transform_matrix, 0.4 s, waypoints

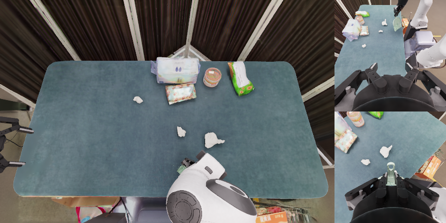R 282 -156 172, 28 -27 -92, -70 -72 0, 20. L 325 378 319, 1 -56 -83, -100 -3 0, 85. Camera 234 -36 850, 37 0 -93, 2 -100 0
right matrix: 0.660 -0.695 0.283 0.282 -0.641 -0.719 -0.269 -0.156 0.391 -0.004 -0.921 0.172; gripper: 0.020
left matrix: 0.023 -1.000 0.014 0.325 -0.828 -0.027 -0.561 0.378 0.561 0.002 -0.828 0.319; gripper: 0.085

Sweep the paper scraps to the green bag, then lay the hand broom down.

right matrix: 0.703 -0.648 0.292 0.299 -0.596 -0.761 -0.256 -0.179 0.388 0.006 -0.922 0.144; gripper: 0.000
left matrix: 0.024 -1.000 0.012 0.325 -0.827 -0.027 -0.561 0.377 0.561 0.003 -0.828 0.319
